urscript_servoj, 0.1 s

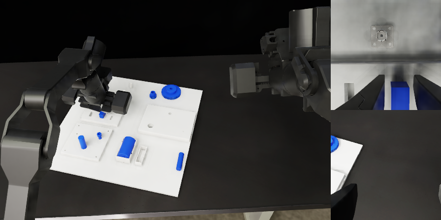R joints -1 70 74 -44 0 -2, 356 -255 284, 77 -1 -64, 0 -100 2, 58. L joints -12 142 125 -57 2 6, 529 130 32, 26 -9 -96, -32 -95 0, 20. Camera -120 -10 716, 68 -5 -73, -8 -100 -1
servoj([-0.0152, 1.2282, 1.2944, -0.7603, -0.0010, -0.0283]) # right
rq_move(83) # right
servoj([-0.2125, 2.4704, 2.1735, -1.0010, 0.0292, 0.1105]) # left
rq_move(194) # left

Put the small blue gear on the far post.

rq_move(80) # right
servoj([-0.2120, 2.4684, 2.1935, -1.0176, 0.0308, 0.1101]) # left
rq_move(193) # left
